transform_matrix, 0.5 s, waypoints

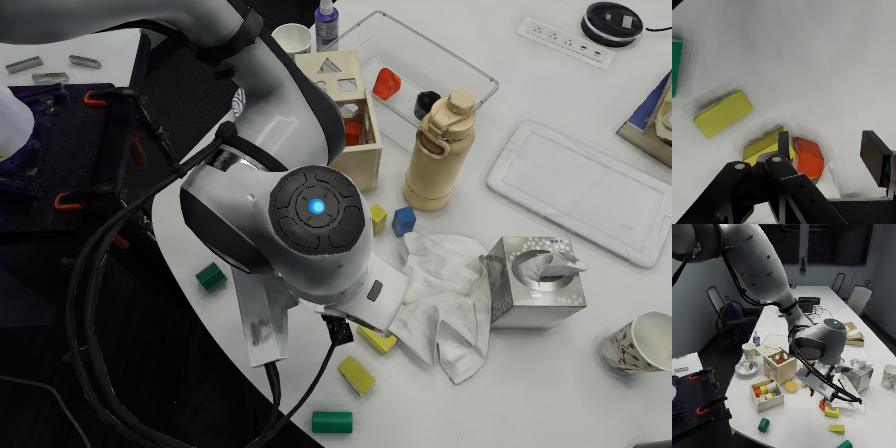R 538 -295 132, 2 9 -100, -23 97 8, 55. Camera 538 -476 745, 2 45 -89, 100 -5 0
matrix: -0.974 -0.225 0.019 0.538 -0.223 0.971 0.088 -0.295 -0.039 0.081 -0.996 0.132; gripper: 0.055

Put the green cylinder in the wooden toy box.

matrix: -0.998 0.064 0.003 0.534 0.064 0.998 0.012 -0.444 -0.002 0.013 -1.000 0.055
